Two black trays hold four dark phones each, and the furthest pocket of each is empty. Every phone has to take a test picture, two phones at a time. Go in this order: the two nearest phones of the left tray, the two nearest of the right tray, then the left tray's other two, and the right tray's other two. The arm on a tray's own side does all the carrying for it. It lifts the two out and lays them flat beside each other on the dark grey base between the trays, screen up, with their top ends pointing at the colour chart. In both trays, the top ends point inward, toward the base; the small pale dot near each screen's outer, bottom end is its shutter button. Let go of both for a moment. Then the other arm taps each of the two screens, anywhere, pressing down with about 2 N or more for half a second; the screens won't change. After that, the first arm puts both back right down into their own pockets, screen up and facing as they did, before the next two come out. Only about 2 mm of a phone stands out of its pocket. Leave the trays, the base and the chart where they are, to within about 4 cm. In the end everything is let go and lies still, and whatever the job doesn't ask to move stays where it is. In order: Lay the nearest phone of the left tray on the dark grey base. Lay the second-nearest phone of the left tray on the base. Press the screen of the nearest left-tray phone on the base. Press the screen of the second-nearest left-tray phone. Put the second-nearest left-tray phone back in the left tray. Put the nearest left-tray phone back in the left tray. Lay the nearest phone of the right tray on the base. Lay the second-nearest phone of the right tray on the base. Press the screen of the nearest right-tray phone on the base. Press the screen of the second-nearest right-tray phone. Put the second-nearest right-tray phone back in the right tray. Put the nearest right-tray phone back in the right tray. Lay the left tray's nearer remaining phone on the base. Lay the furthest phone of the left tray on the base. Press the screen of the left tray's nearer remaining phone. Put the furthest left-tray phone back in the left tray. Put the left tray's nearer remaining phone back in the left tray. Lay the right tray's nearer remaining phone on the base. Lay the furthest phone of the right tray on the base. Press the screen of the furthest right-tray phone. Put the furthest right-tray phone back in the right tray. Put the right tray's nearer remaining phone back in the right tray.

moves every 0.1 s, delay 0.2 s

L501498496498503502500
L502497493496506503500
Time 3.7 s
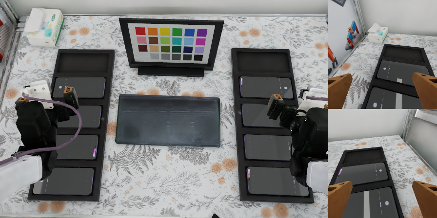C565 R591692343519540590598501479098 L414688347478535591597502523098

L504494485492512506491
L505491479489517509491
L508492474487521512495
L511499472483524513500
L513505472481525513500
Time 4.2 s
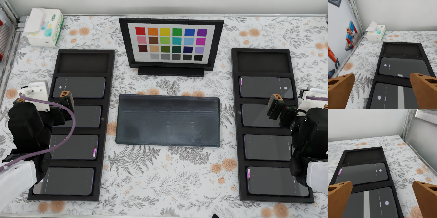C565 R591692343519540590598501479098 L413685342485541590599509512089

L514504473481526513500
L514500474483527513500
L514497474484527512500
L514497472484527512500
L514497471484527512500
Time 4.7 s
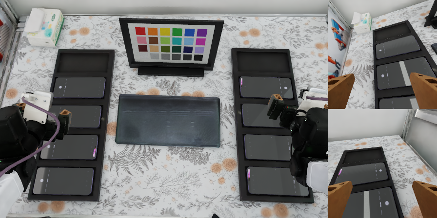C565 R591692343519540590598501479098 L415687332500559581596524483089

L514497470484527512500
L513496469485527512500
L513496468485527511500
L512495467485527511500
L512495466485526511500
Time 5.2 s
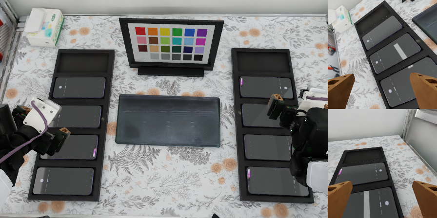C565 R591692343519540590598501479098 L418688323511575565582530451089

L512496466484526511500
L512497465483526510500
L511498464483526511500
L509499464482525511500
L509500462481525512500
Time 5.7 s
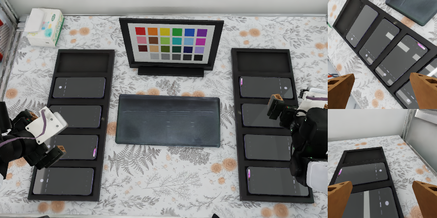C565 R591692343519540590598501479098 L420686313516586548561530426089

L508500462481525512500
L508500462481525513500
L506504461481525513500
L505507460481525513500
L504514460481524513500
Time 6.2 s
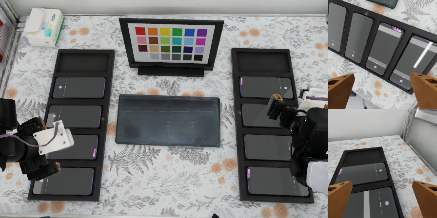C565 R591692343519540590598501479098 L423687304513595527532522408089

L503518461481523513500
L501516468484517510500
L499521471485512507500
L498521475488508505500
L499522477490508504500
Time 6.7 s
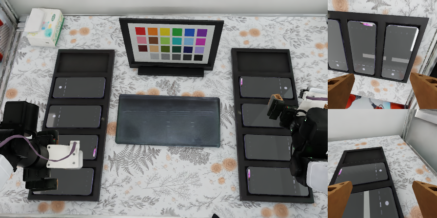C565 R591692343519540590598501479098 L425692296504599511508511401089

L500518482492507503500
L500514489495506503500
L500511492496505502500
L500510492497505502500
L500510492497504502500
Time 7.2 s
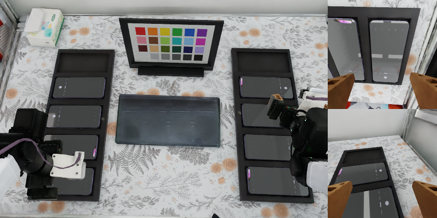C565 R591692343519540590598501479098 L425698292501600504503504400089

L500511492497504501500
L500512493497503501500
L500509493497503501500
L500505493497503501500
L500503493497503501500
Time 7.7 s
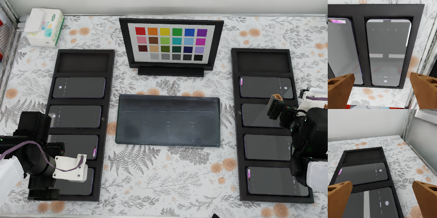C565 R591692343519540590598501479098 L425702292501600504502504400089

L500502492496503501500
L500502492496503501500
L500502491496503501500
L500502492497502501500
L500502492497502500500
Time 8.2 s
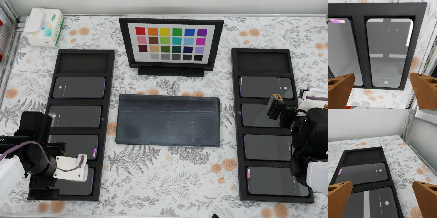C565 R591692343519540590598501479098 L425702292501600504501504400089

L500501493497501500500
L500500494
L500500495
L500500496
L500500497
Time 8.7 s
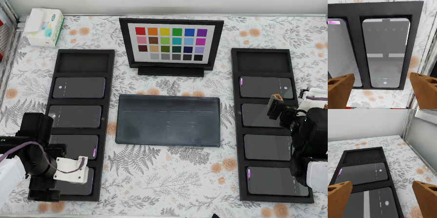C565 R591692343519540590598501479098 L425703291500600502499502400089

L500500498
hold
hold
hold
hold
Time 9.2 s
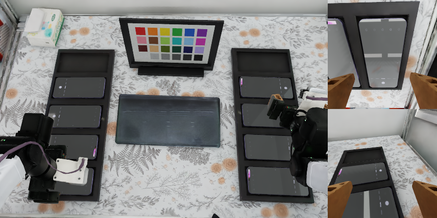C565 R591692343519540590598501479098 L425703290500600501499501400089

L500505501501500500500
L501510502502500500500
L502512503503500500500
L502508509505500500500
L502506514507499499500
L502506515508499499500
L502508514508499499500
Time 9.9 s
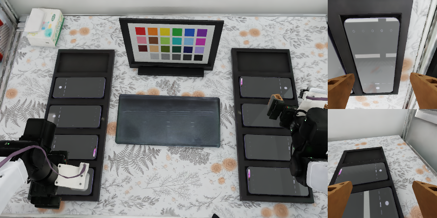C565 R591692343519540590598501479098 L425706287500600498499498400089

L502508514508499499500
L503507515508499499500
L503504515508499499500
L503501515507499499500
L502500514506499499500
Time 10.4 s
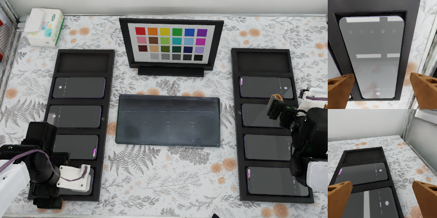C565 R591692343519540590598501479098 L425710287500600500499500400089

L502499513506499499500
L502499513506499499500
L502499512506499499500
L502499511505499499500
L502499507503499499500
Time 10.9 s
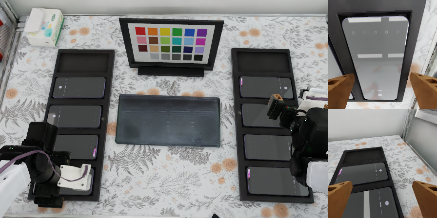C565 R591692343519540590598501479098 L425710289500600503499503400089

L502499504
L501499502
hold
hold
hold
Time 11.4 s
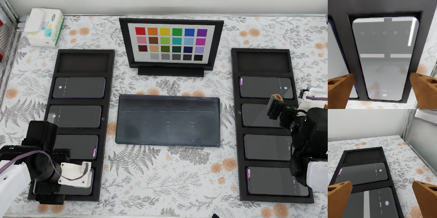C565 R591692343519540590598501479098 L425710291501600506499506400089

L501501499
L501502498498499500500
L501503497497499500500
L500505496496500500500
L500506496495500500500
L500506496495500500500
L500505496496500500500
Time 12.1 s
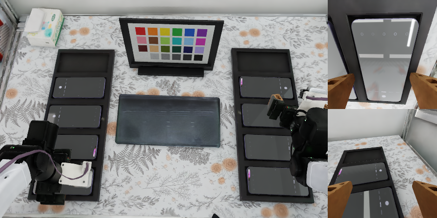C565 R591692343519540590598501479098 L426711290501600503500503400089

L500505496496500500500
L500500500500500500500
hold
L500499500
hold
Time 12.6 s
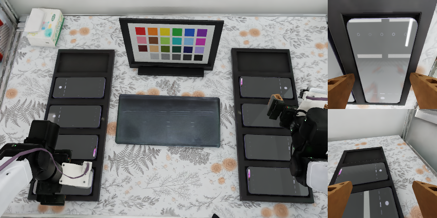C565 R591692343519540590598501479098 L426711290501600502500502400089

L500499500500500500474
L500499500500500500474
L500499500500500500486
L500499500500500500489
L500499500500500500489
L500499500500500500489
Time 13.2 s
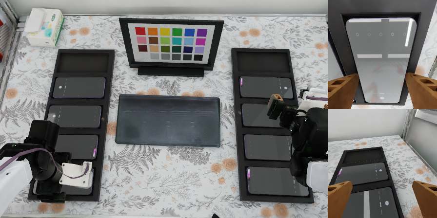C565 R591692343519540590598501479098 L426711290501600502500502400075

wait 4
L500495502502500500490
L500491504505500500490
L500485506507500500490
L500482506507500500490
L500477507506500500490
L500472506505500500490
L507472508503497500490
L514475509501493499490
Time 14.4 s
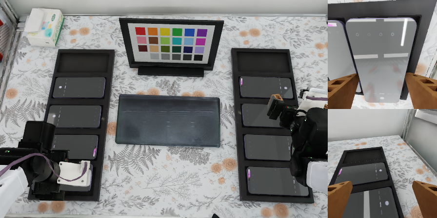C565 R591692343519540590598501479098 L426705292501599512500512401075

L525482512498487499490
L530487516496480499490
L526491516496479500490
L525493519498476501490
L526493521499474502490
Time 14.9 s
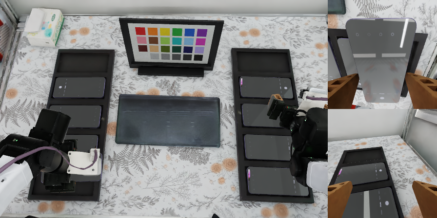C565 R591692343519540590598501479098 L437698297504599511510511401075

L524494520499477502490
L526495523500476502490
L527496525500474502490
L525497523501477502490
L527498524501477501490
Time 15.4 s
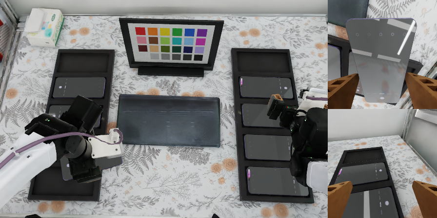C565 R591692343519540590598501479098 L450697303502600508534507406075

L529498524501476501490
L526499524501479501490
L528499524500478501490
L529499524500476502490
L527499522500479502490
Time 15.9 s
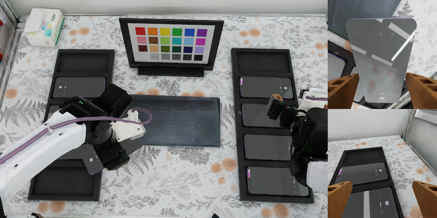C565 R591692343519540590598501479098 L462696310502600507556505417075

L529500522500479502490
L528501520499477502490
L525502519498480502490
L527502519498479502490
L528502519498478502490
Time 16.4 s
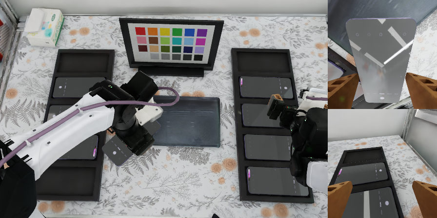C565 R591692343519540590598501479098 L477696318502600507574503433075

L525502517498480503490
L528504517498480502490
L528504516497478502490
L524505515497481502490
L527506515496480502490
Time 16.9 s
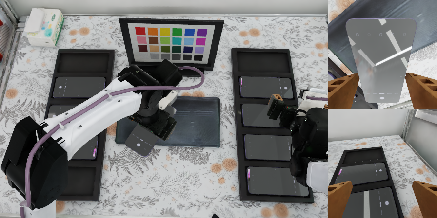C565 R591692343519540590598501479098 L489695326502600506588501453075

L528508515495479502490
L525508513496481502490
L526511512496480502490
L525512510495479503490
L524512512495481503490
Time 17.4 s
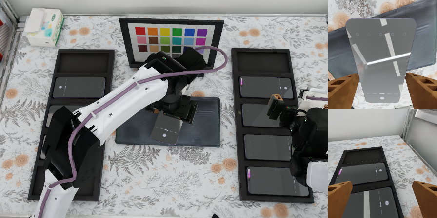C565 R591692343519540590598501479098 L503696333504600506597498474075

L519516509495483503490
L511518503494485505490
L503516498494489506490
L497520494495493506490
L490522488494497507490
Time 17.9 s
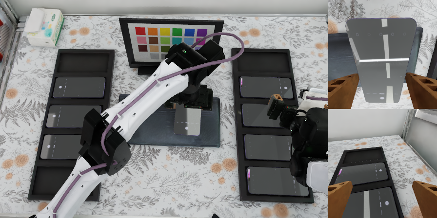C565 R591692343519540590598501479098 L515699341507600507600494494075

L490522491495499506490
L498510499
L505495508506500496490
L506492509507500496490
L506492508506500496490
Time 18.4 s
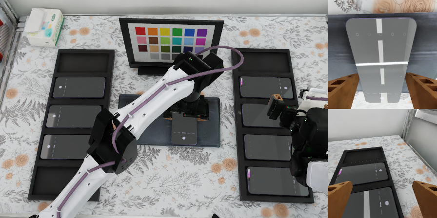C565 R591692343519540590598501479098 L511710336497600496600503497075

L506494509506500497490
L504494507505500497490
L503493506504500498490
L502492505504500498490
L502492505504500498490
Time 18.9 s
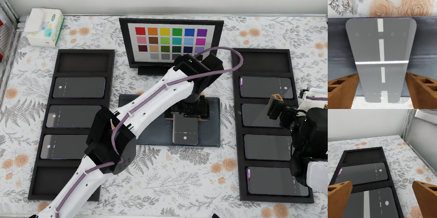C565 R591692343519540590598501479098 L512711337498600498600501497075

L502492505504500498490
L502492505504500499490
L502492505504500499490
L502492504503500499490
L501492503
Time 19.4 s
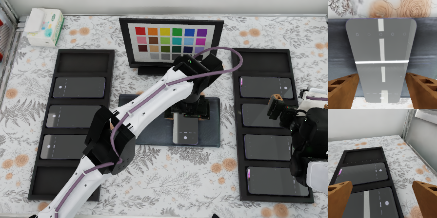C565 R591692343519540590598501479098 L512711337500600499600500497075

L500494502
L500497501
hold
hold
hold
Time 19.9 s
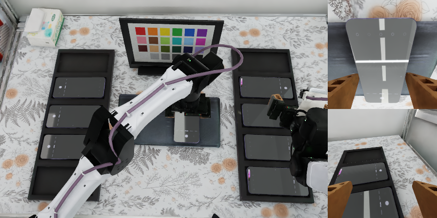C565 R591692343519540590598501479098 L513709338501600500600499497075

L499503501
L498505500500500501490
L498508500499500502490
L497511499
L497513498498500503490
L496516498497500503490
L496518497497500503490
L496521497496500504490
L495524496496500504490
L495526496496500505490
L495529495495500505490
L494531495495500505490
L494534494494500506490
L493537494494500506490
L492539493493500507490
L492540493493500507490
L492541493493500507490
L492540493493500507490
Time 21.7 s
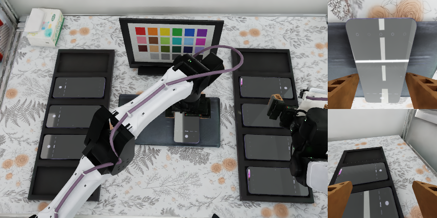C565 R591692343519540590598501479098 L513711338500600500600500497075

L492541492493500507490
L491544492492500507490
L500500500500500500490
hold
L500502500
L499502500
L500502500500500500517
L500503500500500500517
L499503500499500500513
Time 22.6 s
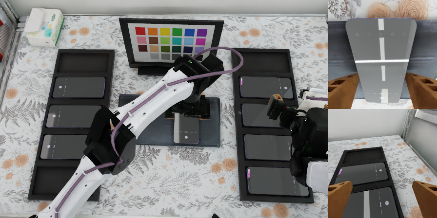C565 R591692343519540590598501479098 L513711337500600500600500497078

L499505499
L498506498
L498506498
L498506498
L498506498
L499506498
L498506498
L499506498
L499506498
L499504499
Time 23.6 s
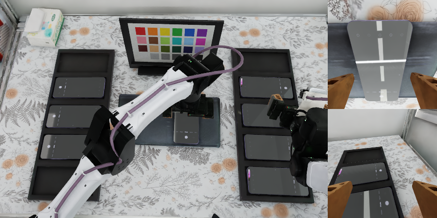C565 R591692343519540590598501479098 L513711338500600500600500497091

L499504499
L499504499
L499504499
L499504500
L499504500
L499504500
L499503500
L499503500
L499503500
L500503500
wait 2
L501497501
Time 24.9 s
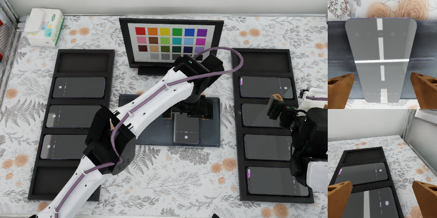C565 R591692343519540590598501479098 L513712337499600499600501497091

L501495501
L501496500
L500497500
L500497500
L500497500
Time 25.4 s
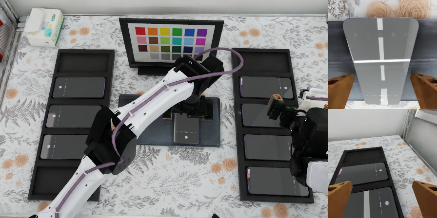C565 R591692343519540590598501479098 L513712337499600499600501497091

L502484502503500498500
L503472503505500496500
L504461505506500495500
L505450506508500493500
L497451503508504493500
L487459498506507495500
L474470493504514497500
L468480494505520497500
L472486500505518497500
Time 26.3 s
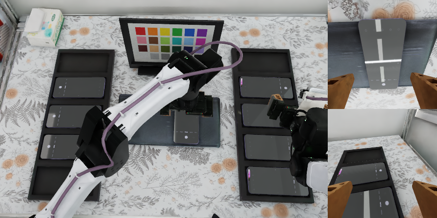C565 R591692343519540590598501479098 L510702335502600502600498492091

L472486503507520496500
L472485503508523495500
L476486500507521496500
L473485501507522496500
L470486501507524496500
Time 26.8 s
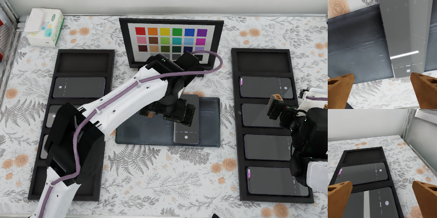C565 R591692343519540590598501479098 L495701331500600499595500470091

L473489499506521497500
L470489498506522497500
L468489498507524497500
L472491498506521498500
L469490497506522498500
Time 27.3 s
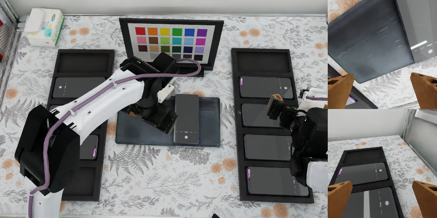C565 R591692343519540590598501479098 L483700328501600500586499449091

L467491497506524498500
L471493495506521498500
L468492496506522499500
L466493496506524499500
L471494497506521499500
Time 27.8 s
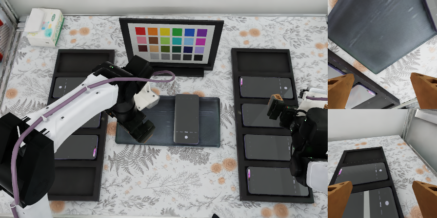C565 R591692343519540590598501479098 L470699326501600500572499431091

L467494495506522499500
L465494494506524499500
L469495494506521500500
L467495494506523500500
L465496493506525500500
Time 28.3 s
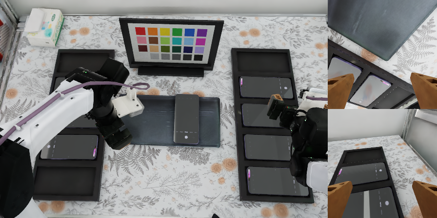C565 R591692343519540590598501479098 L456698322502600500554499416091

L469498494505522500500
L466498494505523501500
L465499493505526501500
L469501492505522501500
L466501491505523501500
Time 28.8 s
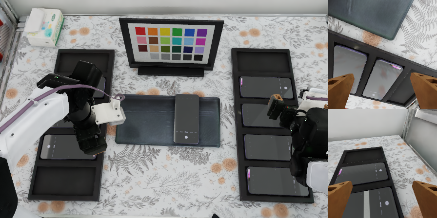C565 R591692343519540590598501479098 L443698320502600501533500406091

L467503492506524501500
L469503492505522501500
L474506493505521501500
L480508496505519501500
L485508497504515501500
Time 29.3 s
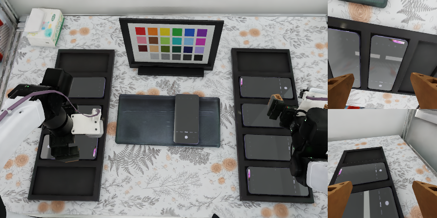C565 R591692343519540590598501479098 L431699316502600501512501401091

L491509499504510501500
L496510501505507501500
L497512499504504501500
L497512499504503501500
L498510501504502501500
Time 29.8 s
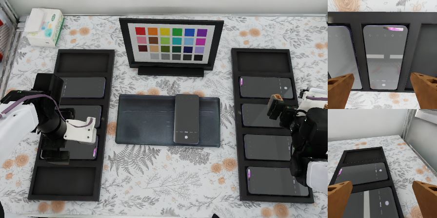C565 R591692343519540590598501479098 L428703315502600502501502400091

L498511501503502501500
L497512500
L497512499
L497511497
L497509497
